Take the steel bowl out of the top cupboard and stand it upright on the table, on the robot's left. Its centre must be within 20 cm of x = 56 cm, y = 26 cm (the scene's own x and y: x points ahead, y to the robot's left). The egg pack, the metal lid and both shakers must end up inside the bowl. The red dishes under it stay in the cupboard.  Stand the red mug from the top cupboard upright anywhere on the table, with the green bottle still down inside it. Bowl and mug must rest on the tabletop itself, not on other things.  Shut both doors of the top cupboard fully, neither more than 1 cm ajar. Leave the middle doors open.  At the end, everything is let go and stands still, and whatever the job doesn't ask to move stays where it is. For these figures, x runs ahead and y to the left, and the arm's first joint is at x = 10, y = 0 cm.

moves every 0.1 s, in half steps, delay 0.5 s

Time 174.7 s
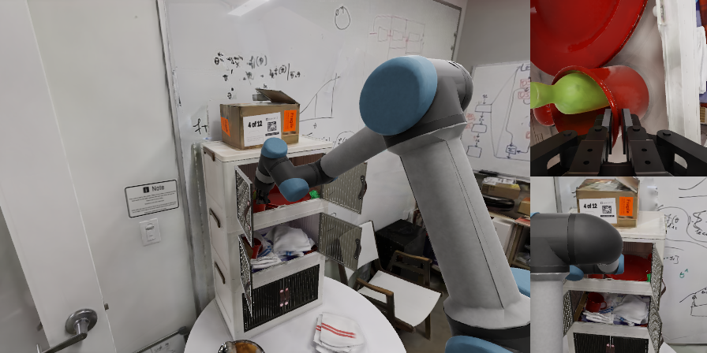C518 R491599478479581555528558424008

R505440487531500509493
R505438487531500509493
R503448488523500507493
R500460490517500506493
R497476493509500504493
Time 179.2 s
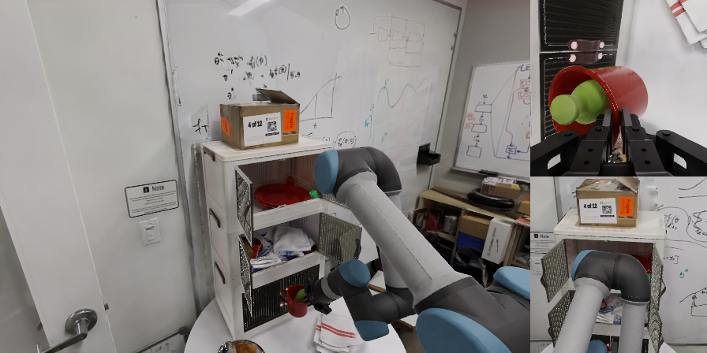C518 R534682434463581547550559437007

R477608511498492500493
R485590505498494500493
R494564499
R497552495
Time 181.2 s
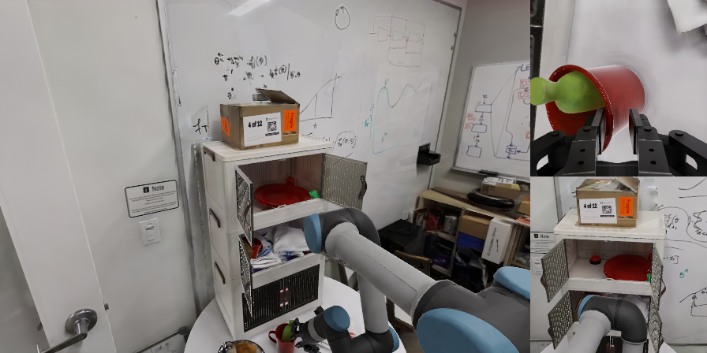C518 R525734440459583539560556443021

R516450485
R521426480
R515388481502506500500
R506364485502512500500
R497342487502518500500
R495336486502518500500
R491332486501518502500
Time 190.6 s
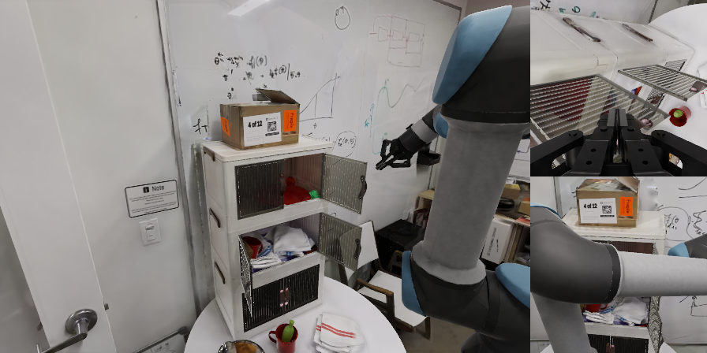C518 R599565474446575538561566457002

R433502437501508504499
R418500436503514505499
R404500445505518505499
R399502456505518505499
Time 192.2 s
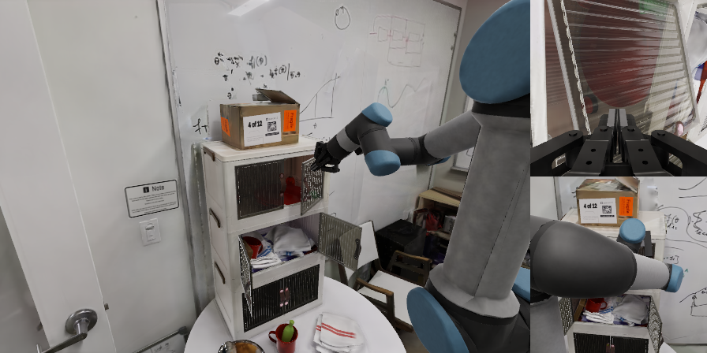C518 R540565472453567558542574448002

R481502520
R482500516502504500499
R488500507
R493500503
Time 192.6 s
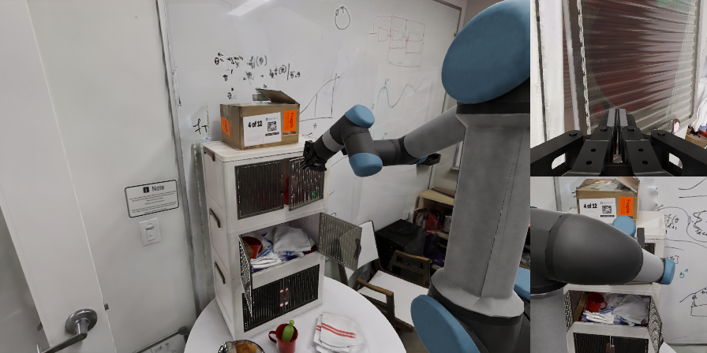C518 R532565478456566561538575447002

R496502499
R496502499
R497502497
hold
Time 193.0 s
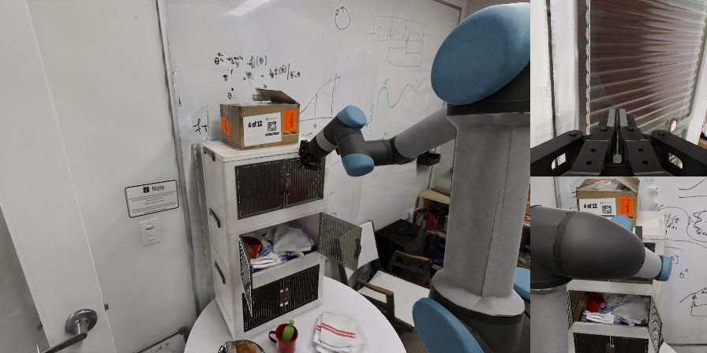C518 R529565482457565563537576447002

hold
hold
hold
hold
R507502489
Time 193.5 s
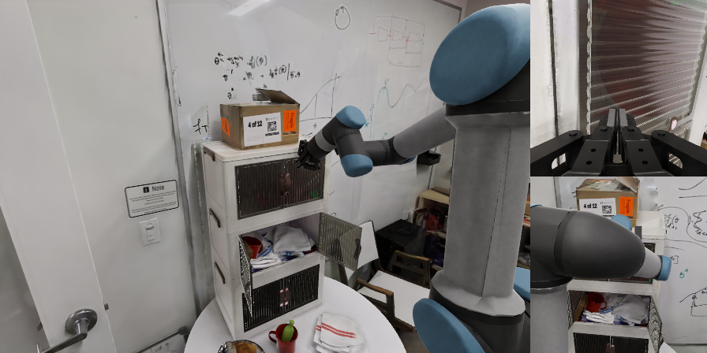C518 R529565482457564563536577447002

R511502480
R525496453
R536490432500502500499
R550476401498508500540
R553466387497514497540
R550462391497514497540
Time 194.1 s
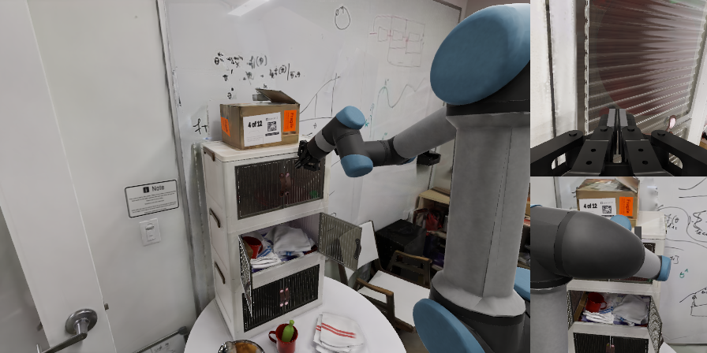C518 R529565481457565563536576447002

R543468405499512498540
R530478435498508500540
R521486456498506500540
R508492481500502500535
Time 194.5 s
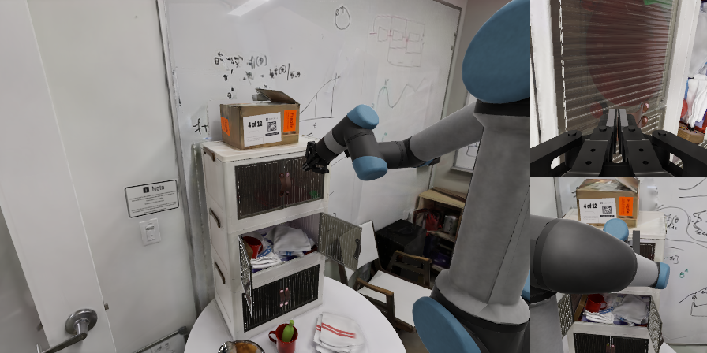C518 R536563467459566563535575445009

R504498493500500500523
R502498500500500500511
hold
hold
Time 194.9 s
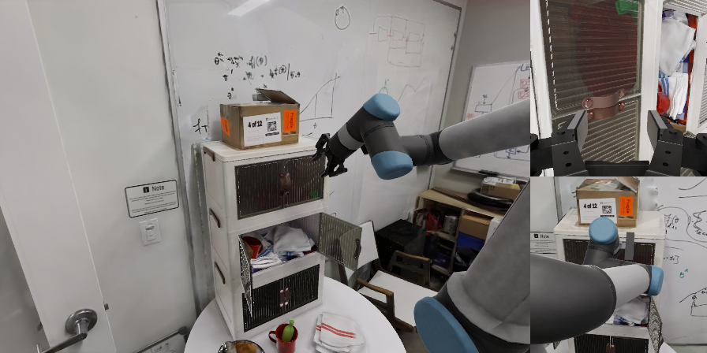C518 R542558452464567565532574441056

hold
hold
hold
hold
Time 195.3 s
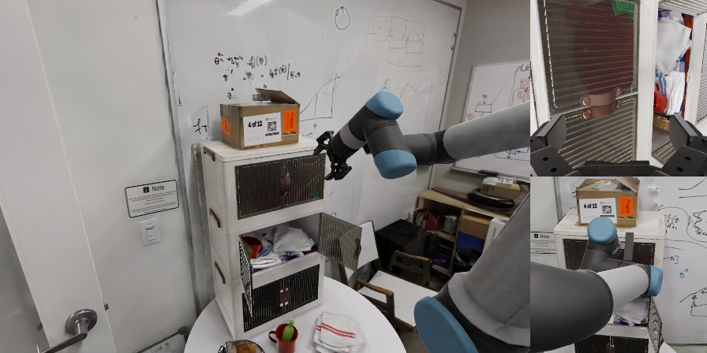C518 R543558450465568565532574440085

hold
hold
hold
hold
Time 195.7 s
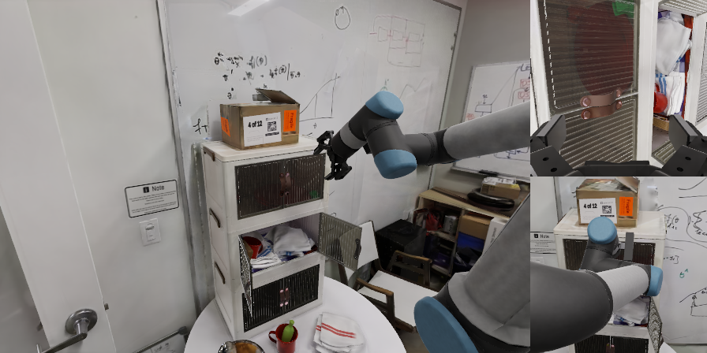C518 R543558450465568565532574441085

hold
hold
hold
hold
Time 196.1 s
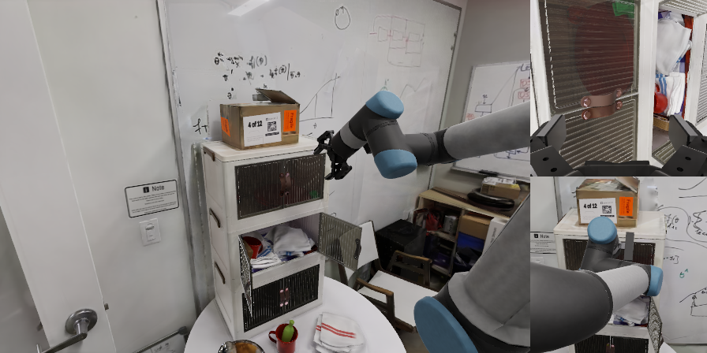C518 R543557450465567565532574441085

done
